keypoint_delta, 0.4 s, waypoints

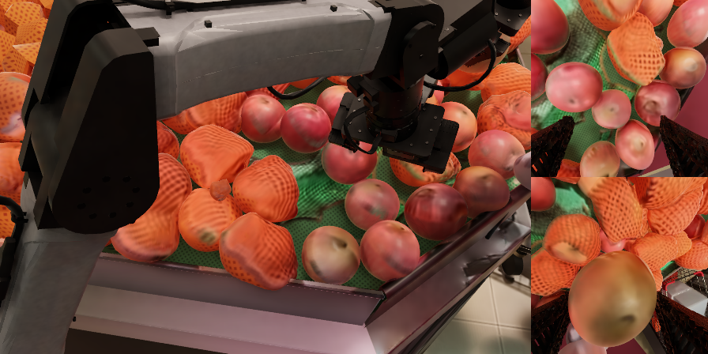R 299 352 533, 3 94 33, 62 -27 73, 86. L 153 421 378, 22 93 29, 89 -7 -46, 94. Camera 548, -3 78 63, 100 3 0

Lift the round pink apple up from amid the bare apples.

R500500500507497507493503492 L481479509489500553457497484
